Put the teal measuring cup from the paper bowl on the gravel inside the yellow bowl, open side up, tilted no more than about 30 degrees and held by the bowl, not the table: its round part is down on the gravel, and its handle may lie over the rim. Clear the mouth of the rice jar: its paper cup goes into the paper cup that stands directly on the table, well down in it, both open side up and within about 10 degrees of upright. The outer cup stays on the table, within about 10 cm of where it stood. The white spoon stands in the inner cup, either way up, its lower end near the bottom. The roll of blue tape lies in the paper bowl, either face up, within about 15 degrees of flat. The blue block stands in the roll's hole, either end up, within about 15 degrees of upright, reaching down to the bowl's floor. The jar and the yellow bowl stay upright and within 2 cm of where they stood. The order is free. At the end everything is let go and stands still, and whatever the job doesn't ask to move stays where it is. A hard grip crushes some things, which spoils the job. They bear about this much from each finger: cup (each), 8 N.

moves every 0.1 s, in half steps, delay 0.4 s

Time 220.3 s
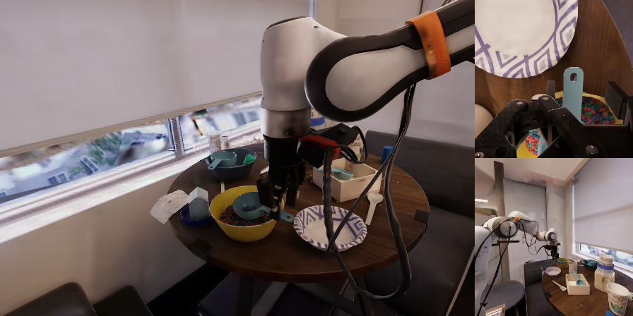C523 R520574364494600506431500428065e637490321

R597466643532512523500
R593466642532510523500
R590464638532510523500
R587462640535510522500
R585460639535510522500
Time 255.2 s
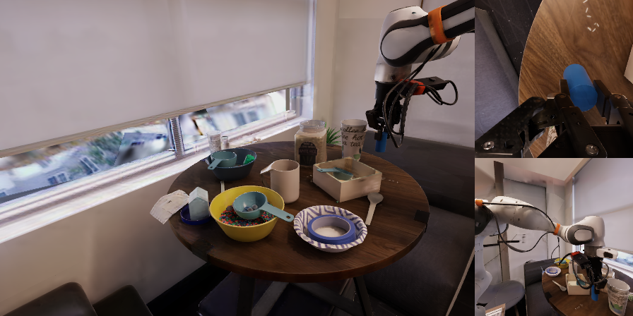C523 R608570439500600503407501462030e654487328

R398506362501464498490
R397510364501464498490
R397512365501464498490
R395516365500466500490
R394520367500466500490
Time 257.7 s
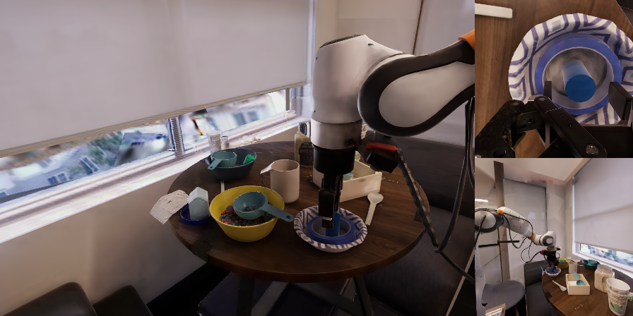C523 R544587364500600502453502412060e647485313

hold
hold
hold
hold
hold
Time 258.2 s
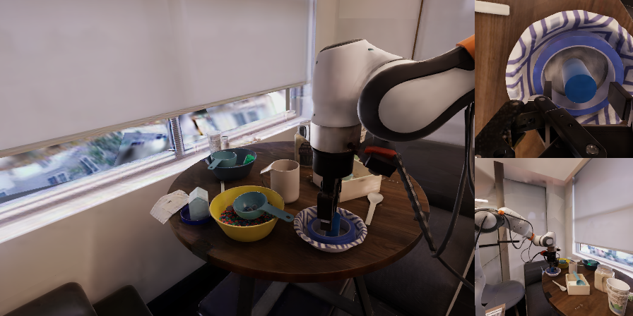C523 R544588364500600502453502412060e648485313

hold
R500480500
R500462500
R509426505499490496500
R519394506501482492500
R539412515502458480500
R556444522504436470500
R567482526504420461480
R569506529505412458480
R569514529504410455483
R567518528505408453493
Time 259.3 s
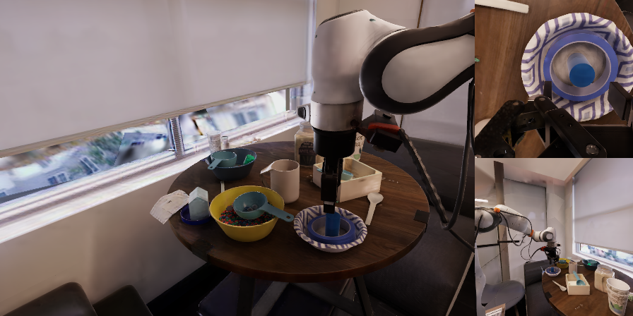C523 R547575367505600506467508406060e649485312

R570520525505406451500
R570520523505406451500
R573518522505408453500
R577514521505408453500
R573516522505416459500
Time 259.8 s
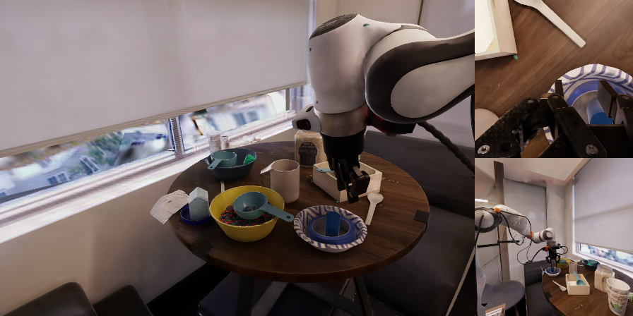C523 R559578374524594522524516404040e649485311

R570522518503424465500
R557532512502444475500
R546542509499462483500
R533548509499478491500
R524552510497486495500
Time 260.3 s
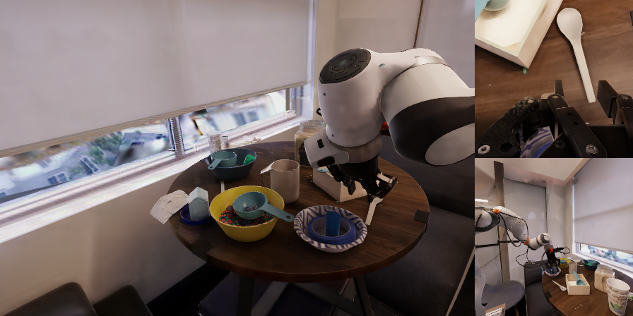C523 R569582380533585541570507429040e651484309

R519552513496492499500
R515552513
R510538509
R506522508
R504510506
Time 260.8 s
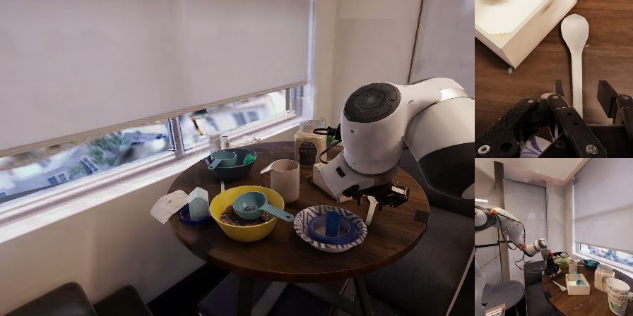C523 R575592381531581549583502445040e653484308

R503504505
R504504506
R504502506
R503502503
R502502501
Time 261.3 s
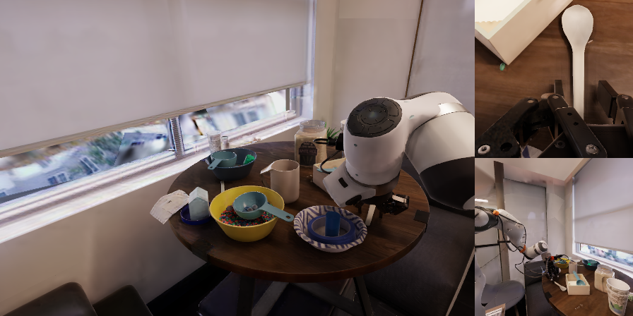C523 R575596382531582549584501446040e652484309

hold
hold
hold
hold
hold
hold
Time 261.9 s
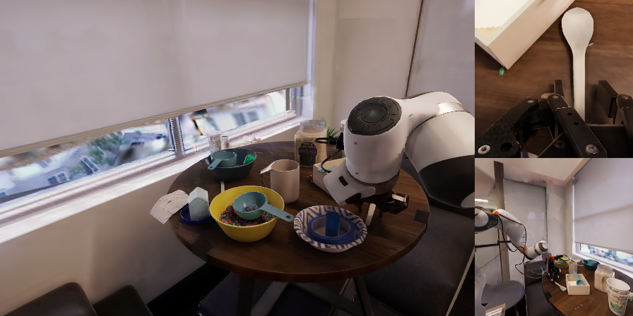C523 R576596383531582548584501445040e652484309

hold
R502500501500500500460
R500500500500500500460
R500500500500500500463
R500500500500500500473
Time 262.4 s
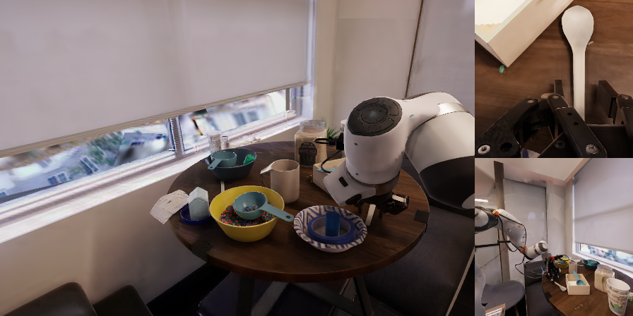C523 R576596382530582548584501445040e652484309

R500500500500500500483
R500500500500500500490
R500500500500500500490
R500500500500500500490
hold
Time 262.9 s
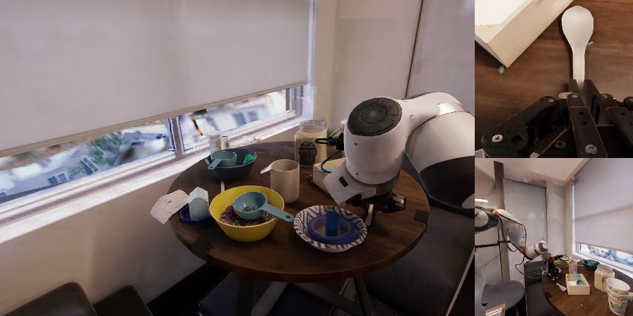C523 R576596383530582548584501445010e653484309

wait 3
R502480494
R503458490
R504412487
R508372482
R510366482
R509380480
R510422482495502496490
R507460483493502496490
R506486487494502494490
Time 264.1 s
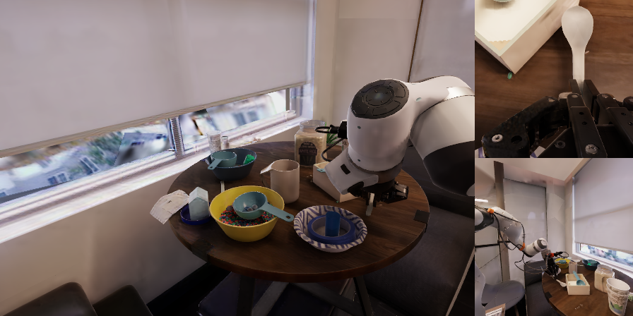C523 R576584382529582550584503446010e657484306

R504494487494502494490
R504494489494502494490
R502494488493502496490
R499494489495500496490
R496496492
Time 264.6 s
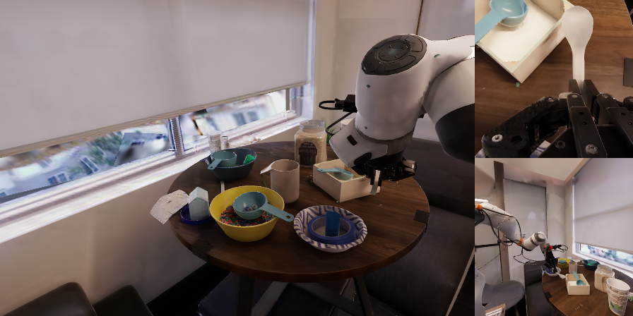C523 R576575382529581551584504446010e662483302

R497498497
hold
hold
hold
hold
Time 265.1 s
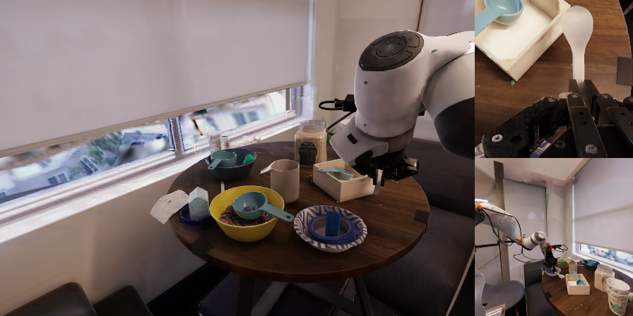C523 R577574380530582549584501446010e661483302

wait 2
R504490514498506506490
R505480525496510511490
R511456556494520525490
R516438581493528535490
R522416608492538550490
R521404623492542558490
